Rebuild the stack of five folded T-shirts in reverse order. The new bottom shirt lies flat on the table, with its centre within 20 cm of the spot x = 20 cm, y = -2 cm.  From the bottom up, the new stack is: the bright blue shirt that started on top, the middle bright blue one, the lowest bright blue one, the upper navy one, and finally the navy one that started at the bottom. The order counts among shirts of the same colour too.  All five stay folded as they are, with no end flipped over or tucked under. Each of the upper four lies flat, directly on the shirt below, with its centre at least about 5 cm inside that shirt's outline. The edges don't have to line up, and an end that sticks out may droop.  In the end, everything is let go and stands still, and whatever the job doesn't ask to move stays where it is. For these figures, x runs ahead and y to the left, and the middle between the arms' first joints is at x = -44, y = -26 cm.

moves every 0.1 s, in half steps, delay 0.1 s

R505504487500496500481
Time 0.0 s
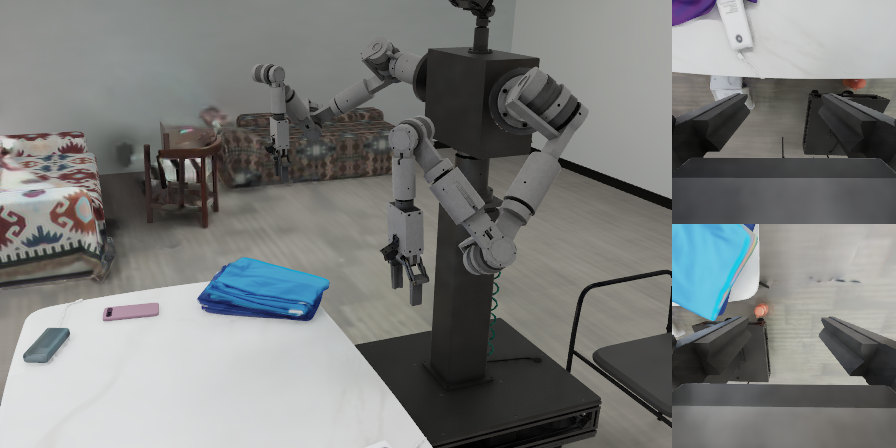C520 R454661804501600498466503594074e479626850 L539662581505600499465503594076e583629569

R505508476501496503481 L503504503
R518518445503486503486 L503504503
R529524421503480503500e488504457
R540532396502472505500e488504440
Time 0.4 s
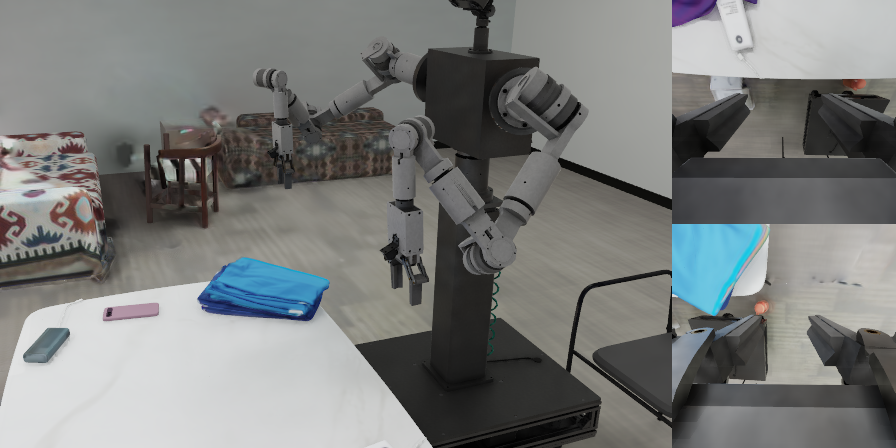C520 R458664795502600500458501591052e479628843 L539662581505600499465503594076e583629569

R546538381504466506500
R549540371502466505500
R550540369502468505500
R550540369502468505500
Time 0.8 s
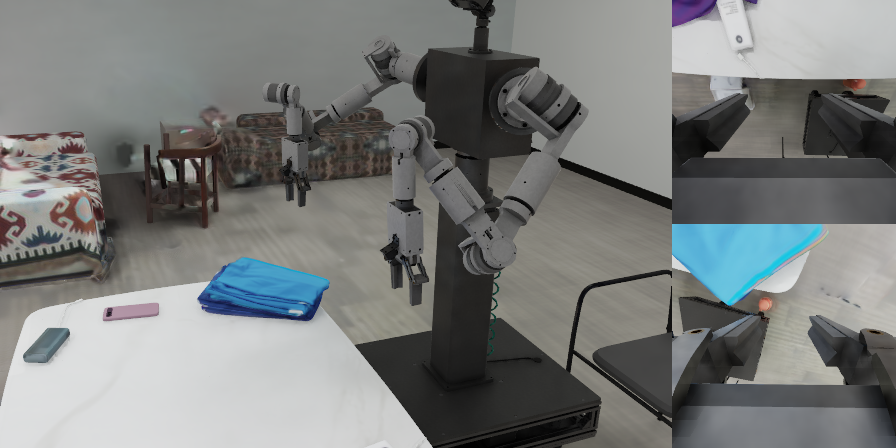C520 R469673771499600503437497577053e479630826 L539662581505600499465503594076e583629569

R550540369502466505500e511496400
R549540371502466505500e516492399
R549540371502466505500
R550540369502468507500
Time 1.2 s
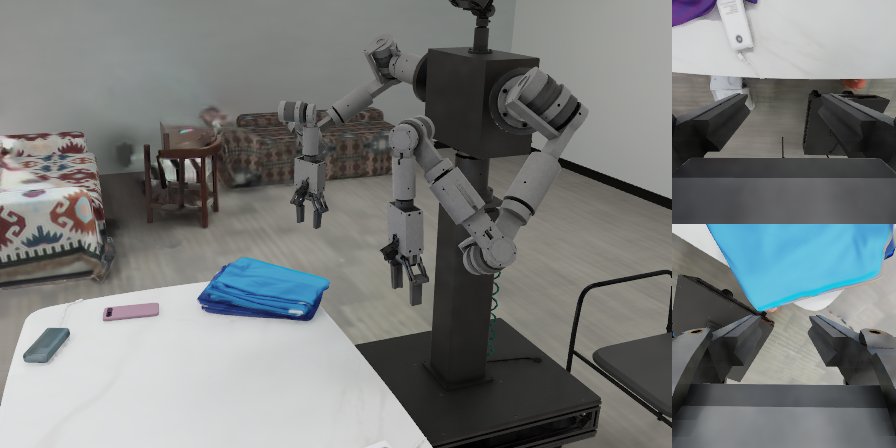C520 R480681744496600505419493558053e482630804 L539662581505600499465503594076e583629569

R549540371502468507500
R544534386500470506500
R537530401500474504500e551494425
R523520432499484504500e545500448
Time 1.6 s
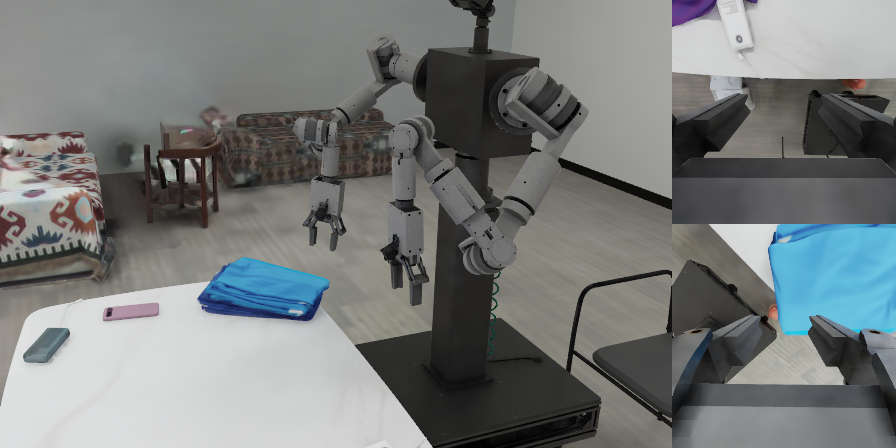C520 R491690719491599506407489536053e490628785 L539662581505600499465503594076e583629569

R516512457497492503500
R503506480
R496502492
R494500498
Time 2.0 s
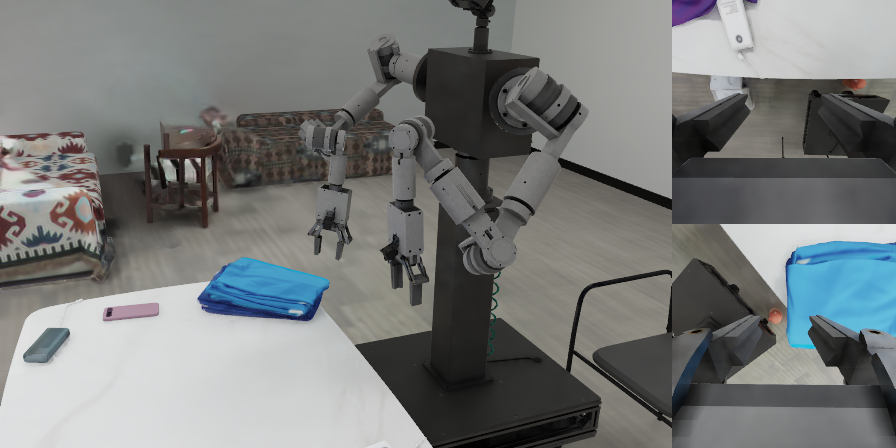C520 R494692712489599505405488529053e496627778 L539662581505600499465503594076e583629569

R494500498
R494500498
R494500500
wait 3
R497512501501502503500
R497526503502500505500
R495556509504498512500
R491580512506498517500
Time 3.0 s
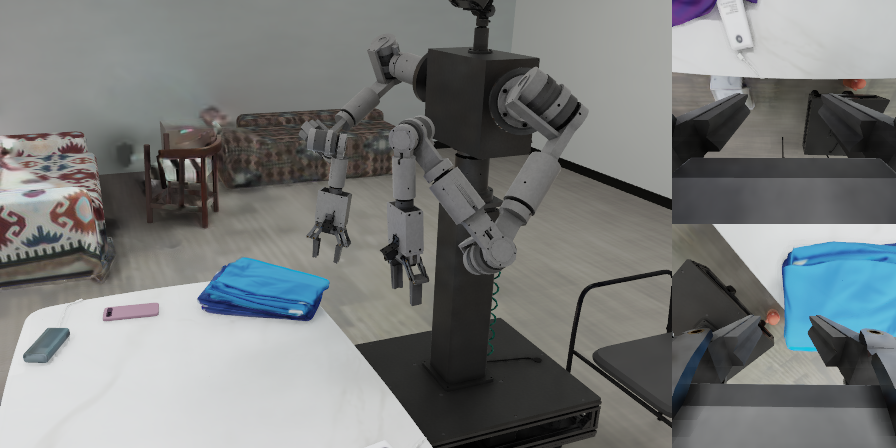C520 R492696712485599505406485530053e497629779 L539662581505600499465503594076e583629569

R489590513507500515500
R487590512506500513500e541532511
R490568511504500508500e532526512
R493546506
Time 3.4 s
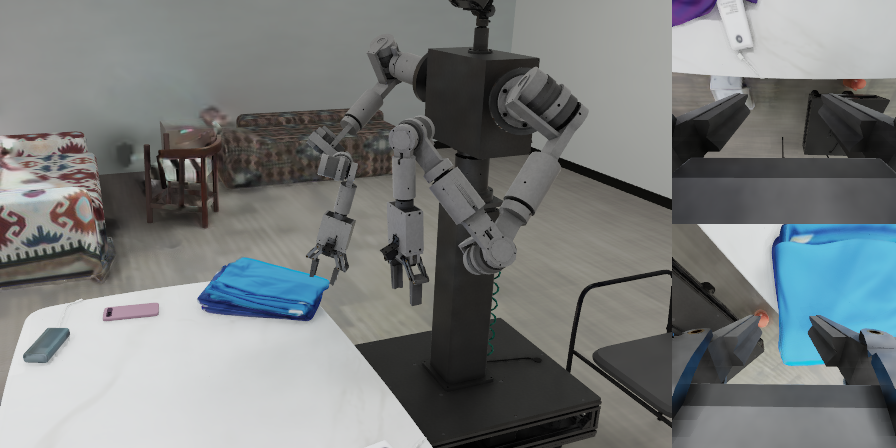C520 R490714715475596509408474529053e503634780 L539662581505600499465503594076e583629569

R493530502
R493524502
R497512503500500500460
R499504502500500500460
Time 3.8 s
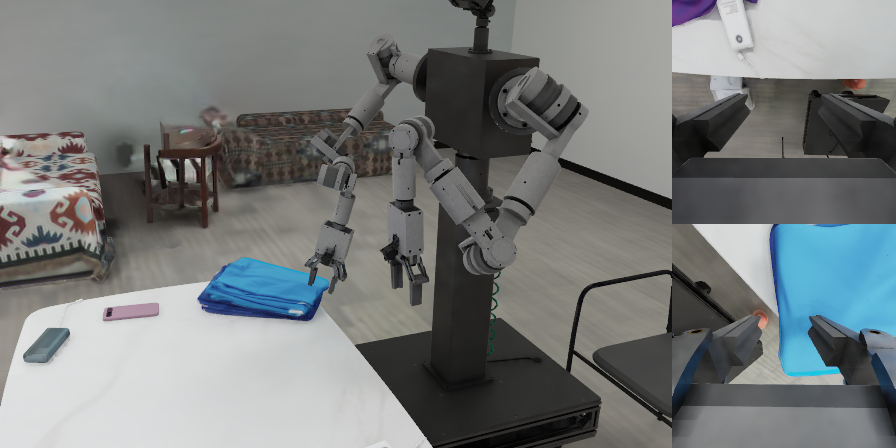C520 R488719715474596509408473529049e505636781 L539662581505600499465503594076e583629569

R500500500500500500460
R502500501500500500475
R502500501500500500492
R500500500500500500492
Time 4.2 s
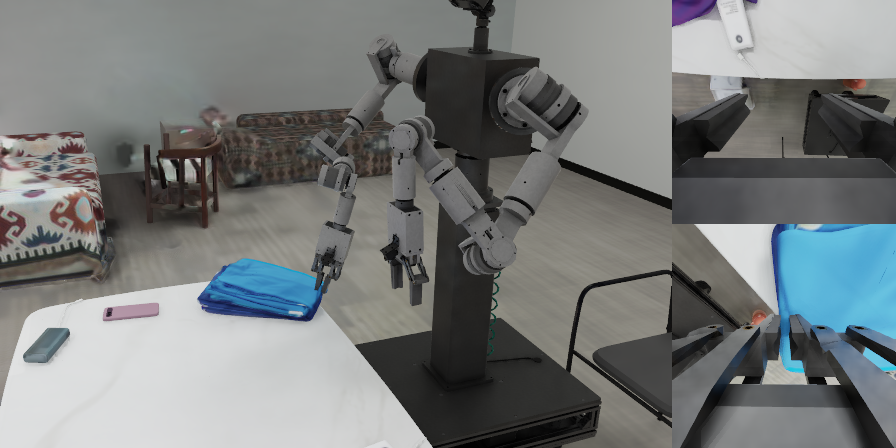C520 R489720715475596509408473528009e505636781 L539662581505600499465503594076e583629569

R500500500500500500492
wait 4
R495486502499500502492
R490472503500500504492
R479436505503500510492
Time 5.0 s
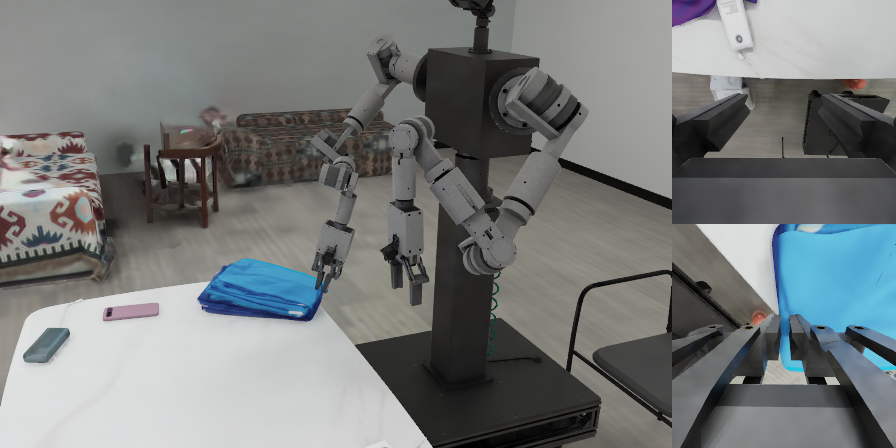C520 R489718715474596509408473528009e504635781 L539662581505600499465503594076e583629569

R466408511503500514492
R443390517505500517492
R423382523506500517492
R407386528505500517492
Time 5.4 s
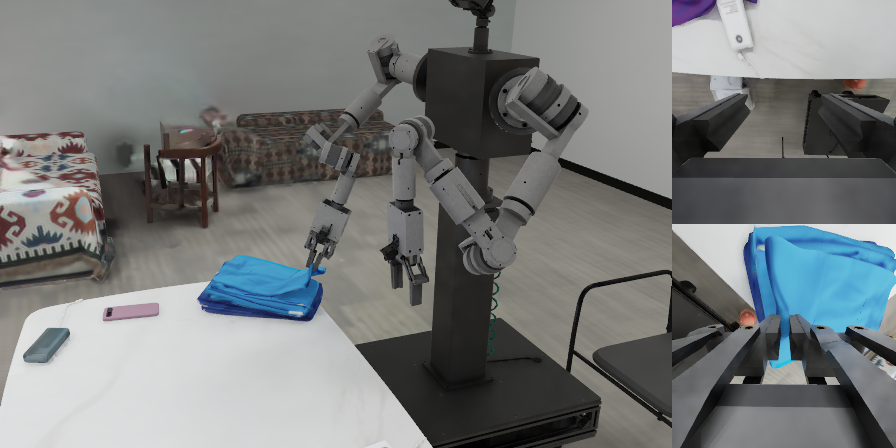C520 R480699718465593512411463527009e498630780 L539662581505600499465503594076e583629569

R397394530505500517492e455470507
R394396533505500517492e460472509
R397398532504502518492
R406388529504502518492
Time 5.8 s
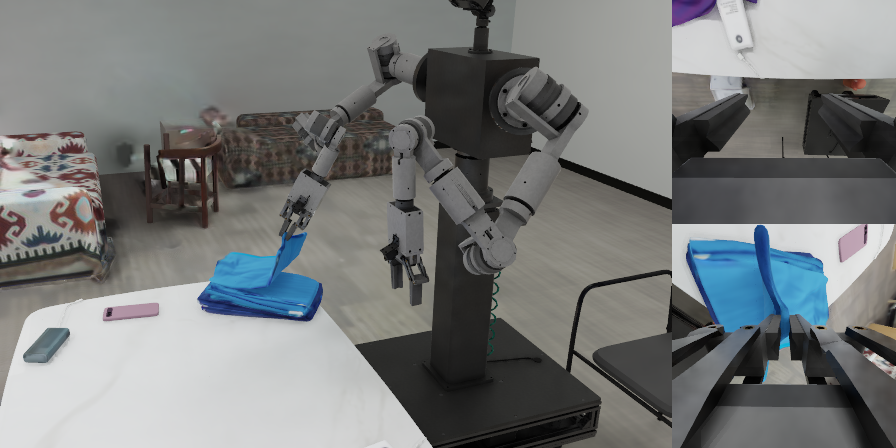C520 R459677724454587515416451525009e488623780 L539662581505600499465503594076e583629569

R416378525506500519492
R437366520505500521492e475452482
R454358515505500521492e504470467
R474372507504500518492
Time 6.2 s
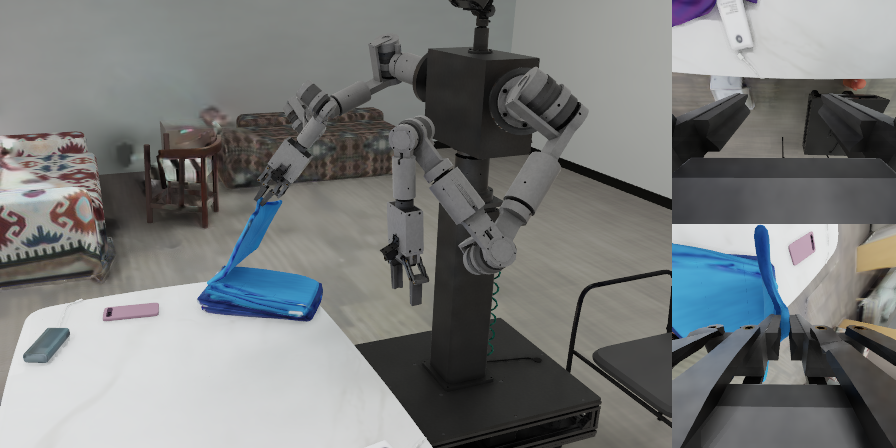C520 R443650730441579519425438523009e481613779 L539662581505600499465503594076e583629569

R486388503505502517492
R495424502502502511492e540502459
R500454500500502506492
R500480500
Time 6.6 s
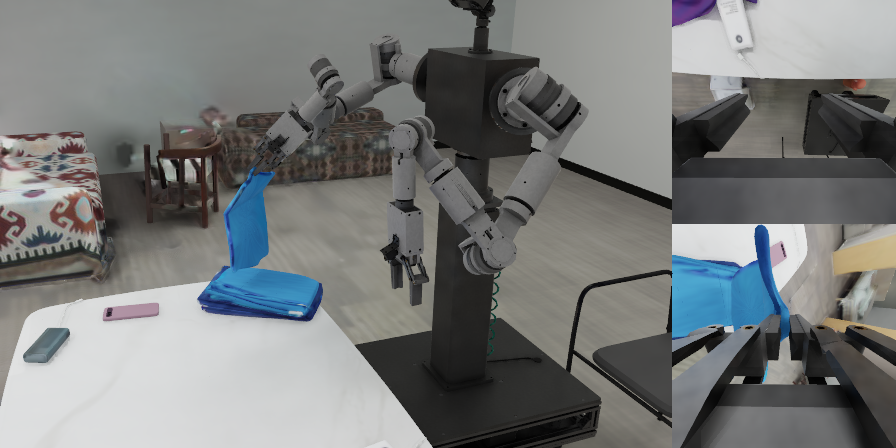C520 R440630730434572521431430521009e486611771 L539662581505600499465503594076e583629569

R500494500
hold
hold
hold
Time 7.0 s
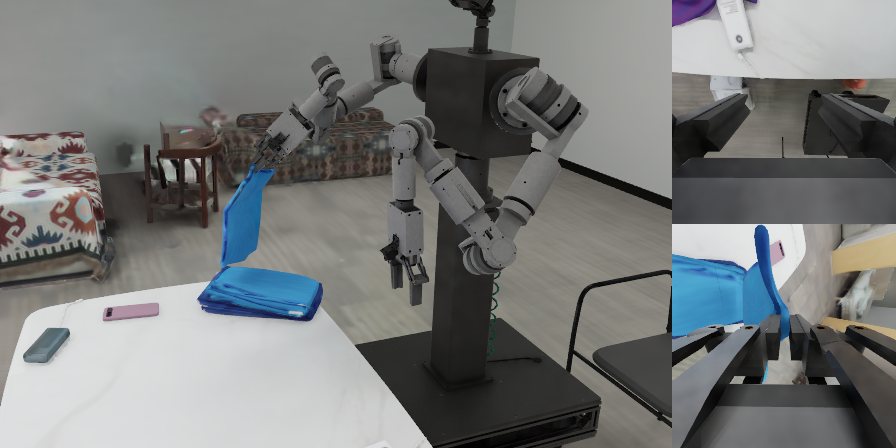C520 R440629730433571521432430521009e487610770 L539662581505600499465503594076e583629569

hold
hold
hold
hold
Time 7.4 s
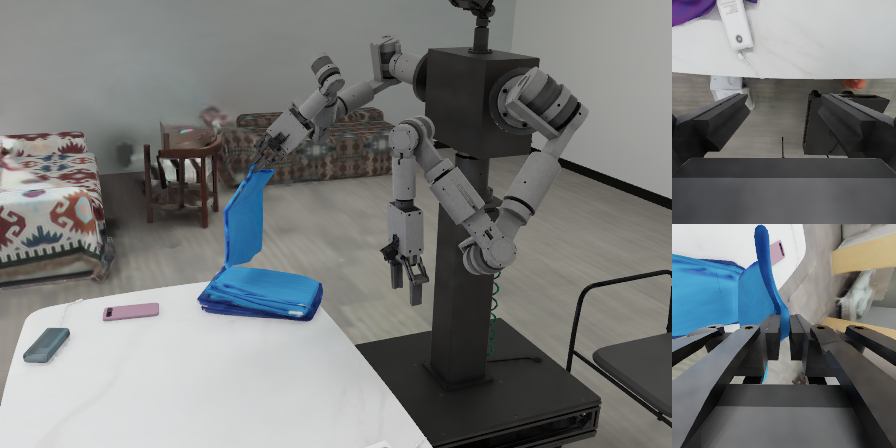C520 R440629730433571521432430521009e487610770 L539662581505600499465503594076e583629569

hold
hold
R502500490501496503492
R503500480502492505492
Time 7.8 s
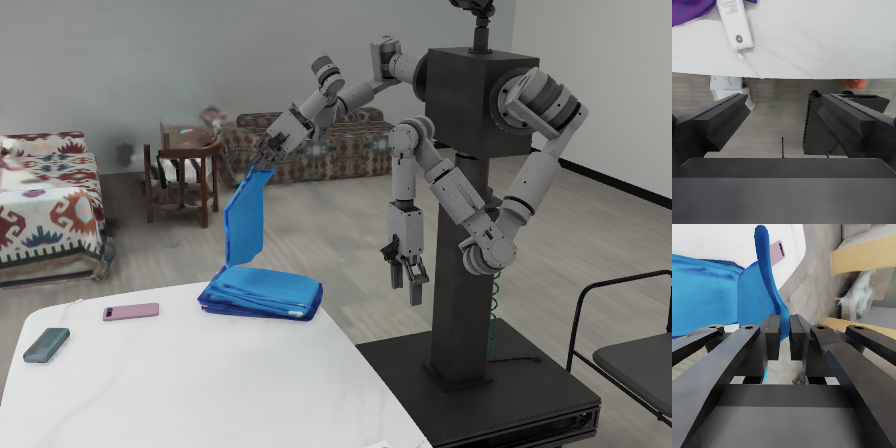C520 R440629730433571521432430521009e487611770 L539662581505600499465503594076e583629569

R507500462502484507492
R512500449503478510492e542528485
R518498428503470514492e552538485
R524500411500464517492
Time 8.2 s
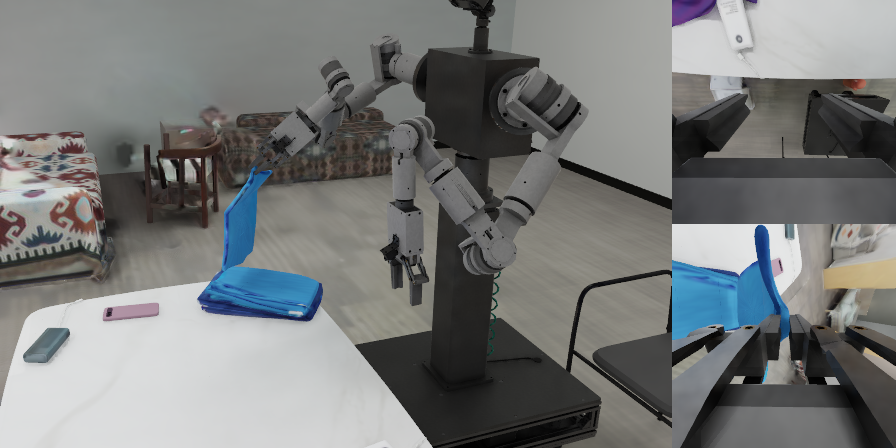C520 R442628721426566513434425510009e492614768 L539662581505600499465503594076e583629569

R528500389499454521492
R531500375500448523492
R534500368497444526492
R533500363493442525492e513546535
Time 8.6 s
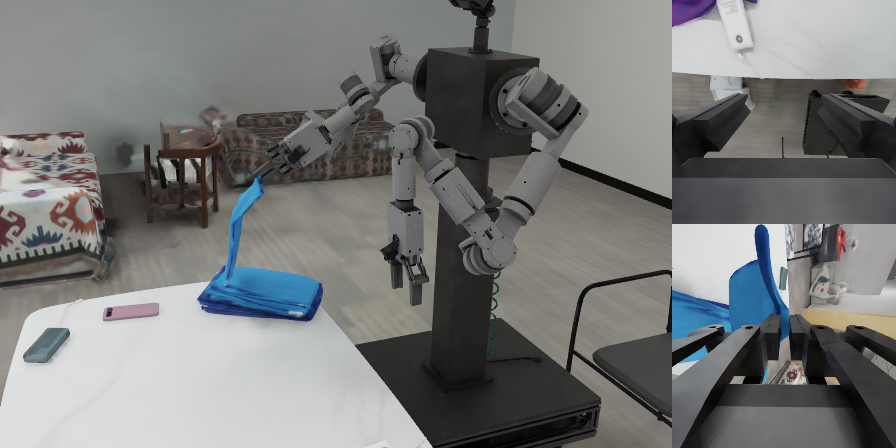C520 R447628697417553485447416490009e497620769 L539662581505600499465503594076e583629569

R535502359491442524492e508546543
R531502364487442523492
R533502365486444520492
R530502366487448517492
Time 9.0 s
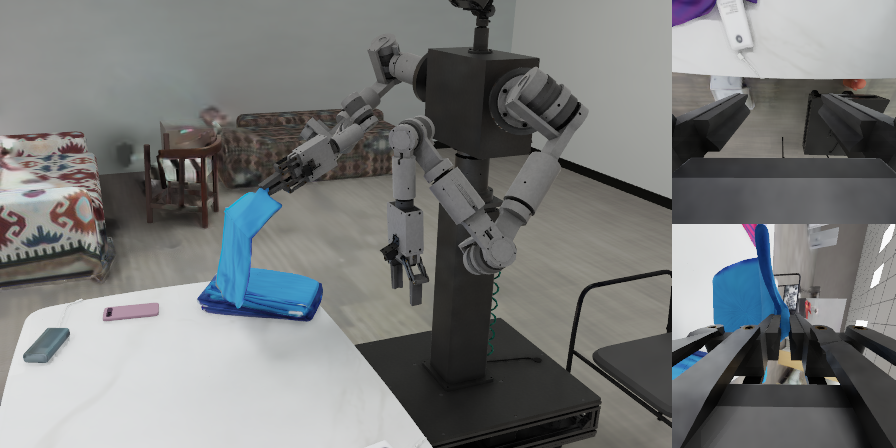C520 R455627667424536446471407479009e497627777 L539662581505600499465503594076e583629569

R531500362490452511492
R529498364490454509492e494490493
R531496364492458505492e503484475
R531500364493464502492
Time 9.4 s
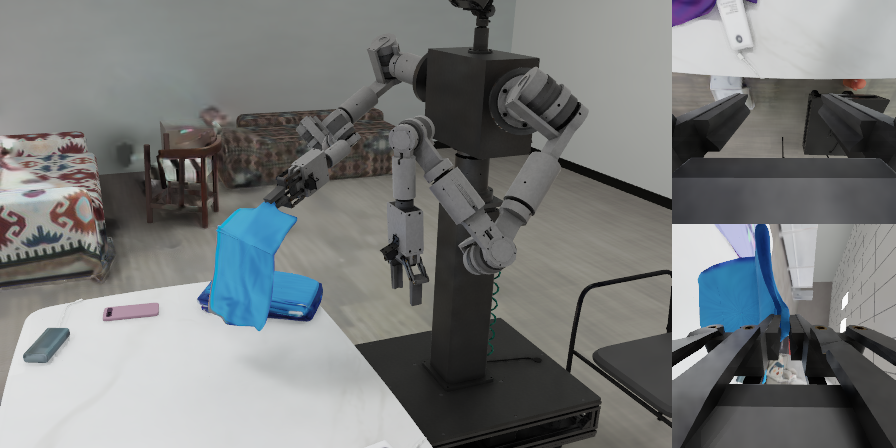C520 R460628638445526420487403478009e492625779 L539662581505600499465503594076e583629569

R528498372495466502492
R529490381495468502492
R523510396496472500492e522458440
R523524404496474500492e567484433
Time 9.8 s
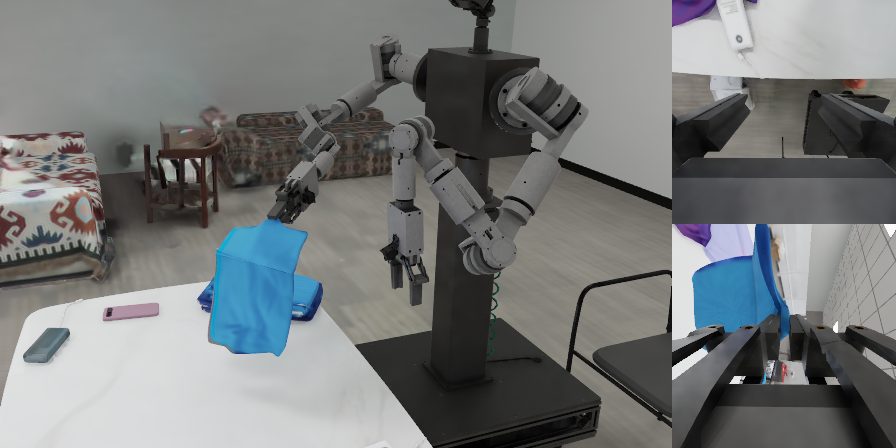C520 R466629612466522409495402479009e492616769 L539662581505600499465503594076e583629569

R519566449494486493492
R509600482492496493492e534508478
R506608524490500498492
R512602547489498502492
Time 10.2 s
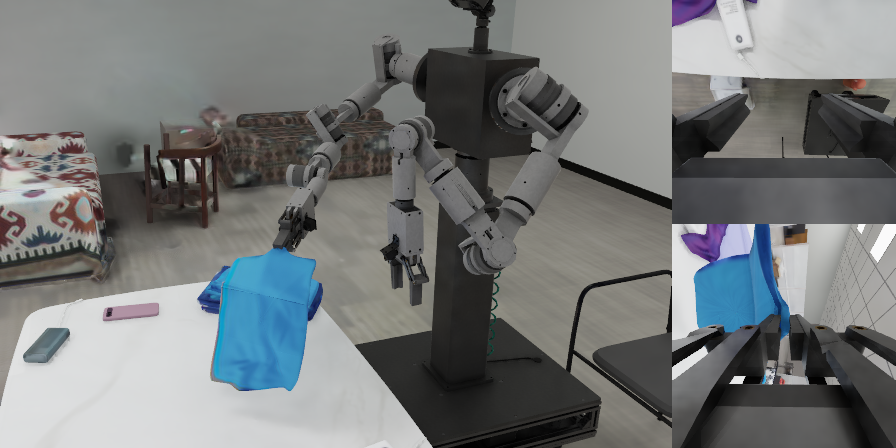C520 R469644604474519405496402482009e500616763 L539662581505600499465503594076e583629569

R517602564489500502492
R520596573488500504492
R523584587489500500492
R526572597491500501492
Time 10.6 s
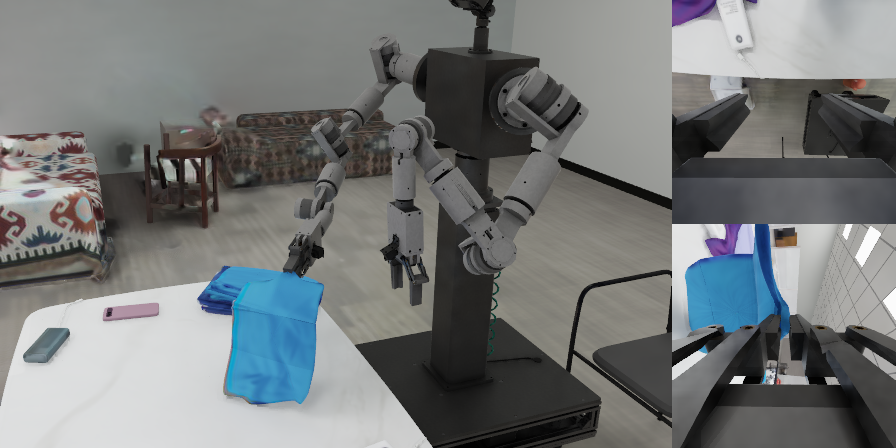C520 R474664617475510404499400490009e504629773 L539662581505600499465503594076e583629569

R522568602491502501492e528578598
R524566603491500501492e534568593
R524570603
R521572599
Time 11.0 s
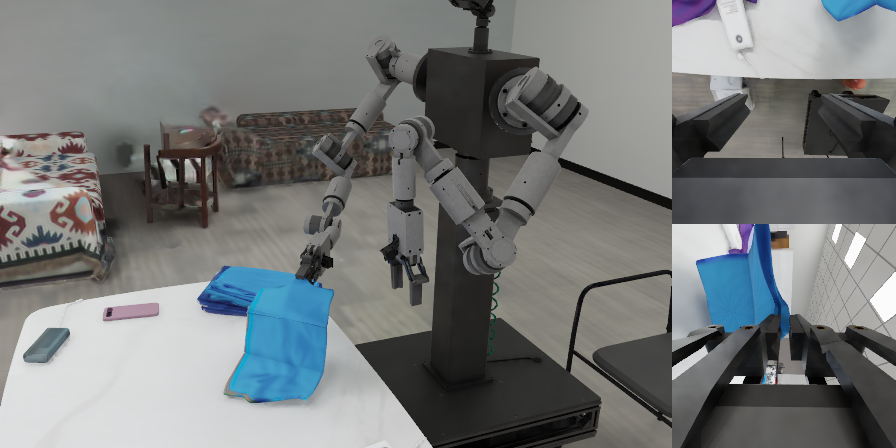C520 R479677638475503403500400497009e508643792 L539662581505600499465503594076e583629569

R521578593505502498492
R521584587510502497492
R522588585512500496492
R520586584514500497492
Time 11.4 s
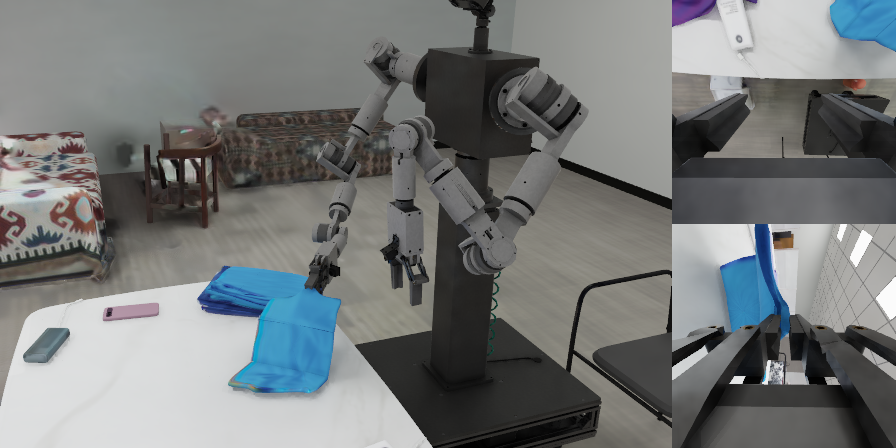C520 R483693656475507404498400493009e512650807 L539662581505600499465503594076e583629569

R520590580518500496492e525518567
R519592577524500494492e524516562
R512594555542500490492
R507594534559500485492
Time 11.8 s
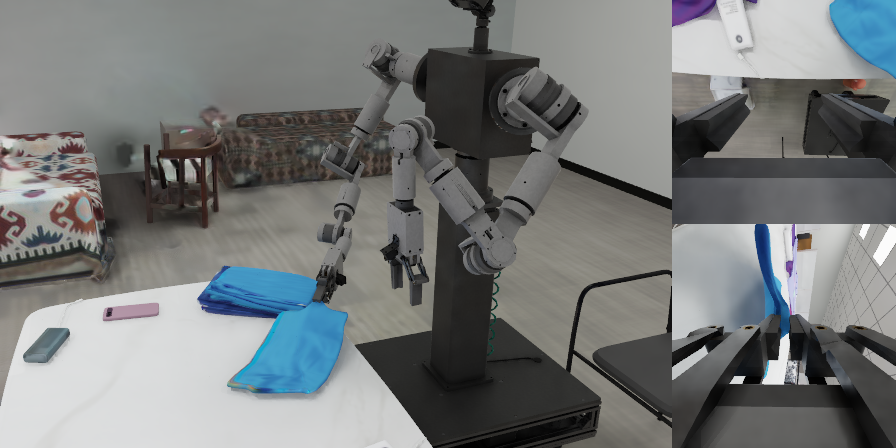C520 R488713672476525406494403476009e515653819 L539662581505600499465503594076e583629569

R503570516555500484492
R500550506547502488492
R500530500533500491514
R501518498522500493514
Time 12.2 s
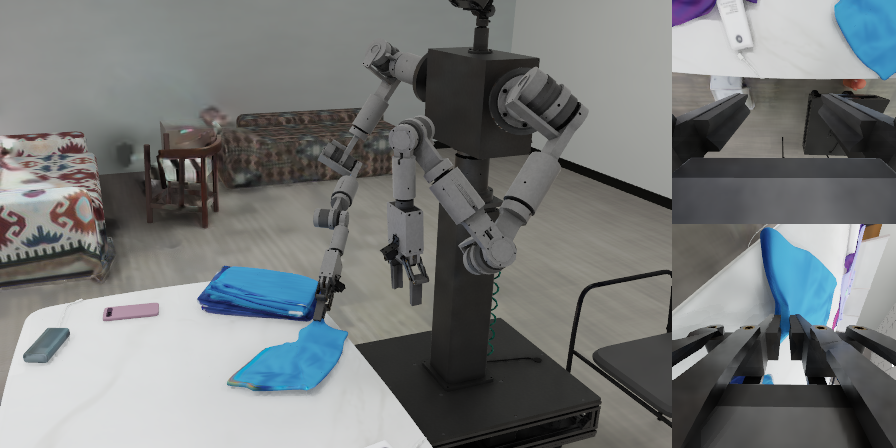C520 R488727676479559422486419442009e513652818 L539662581505600499465503594076e583629569

R499506497510500497513
R500500500503500499505
hold
hold
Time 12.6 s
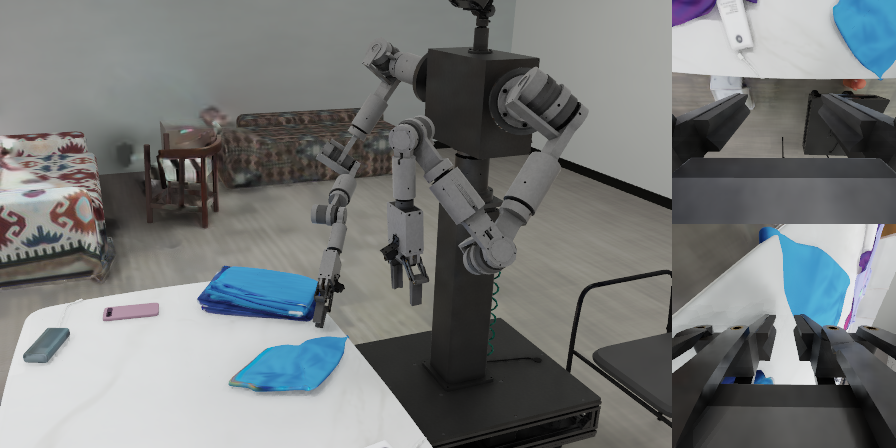C520 R488728676481565426485424437021e512651814 L539662581505600499465503594076e583629569

hold
hold
hold
hold
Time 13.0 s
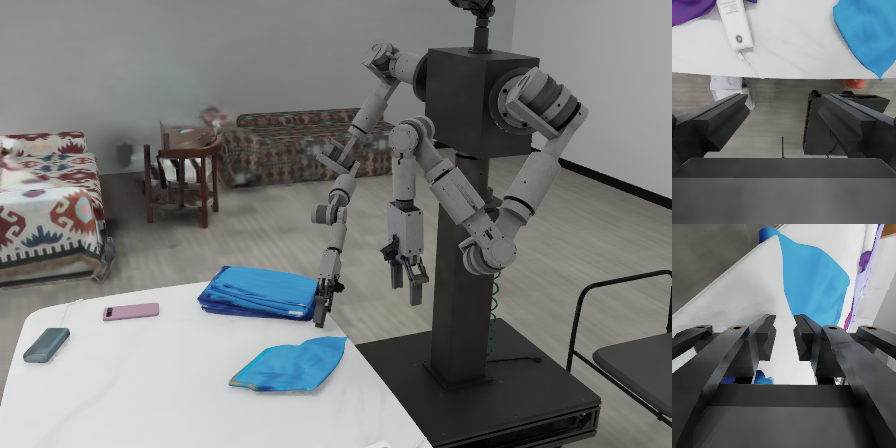C520 R488728676481565426485424437021e512651814 L539662581505600499465503594076e583629569

hold
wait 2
R502490507504502500500
R503478514507504498500
R505452532517514495511
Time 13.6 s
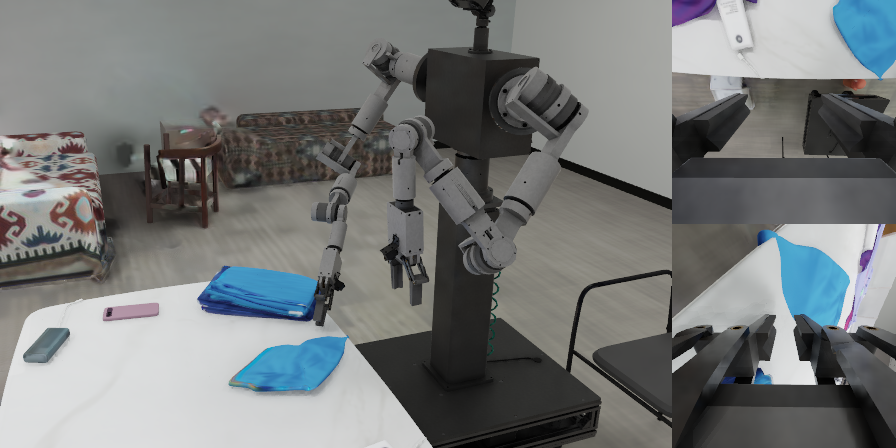C520 R488726677481566428483425436021e513652814 L539662581505600499465503594076e583629569

R510434548526522493511
R506430558530542488517
R504436565534560483512
R503448561528568481517e542484403
